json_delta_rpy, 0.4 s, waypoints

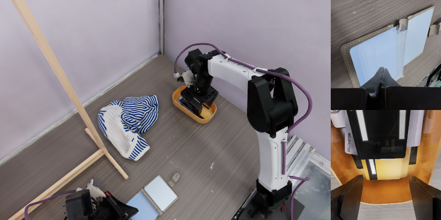R 370 -439 42, 6 -2 -100, -4 -100 2, 59. L 286 7 31, 7 -67 -74, -7 -74 66, 0. Camera 148 6 759, 38 -39 -84, -71 -70 0

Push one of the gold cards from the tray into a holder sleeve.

{"right": {"position": {"x": 0.6, "y": -7.1, "z": 26.6}, "rotation": {"roll": 2.8, "pitch": -0.9, "yaw": 2.7}, "grip": 0.91}, "left": {"position": {"x": -2.4, "y": 5.3, "z": -6.5}, "rotation": {"roll": 1.9, "pitch": 0.6, "yaw": 0.5}}}
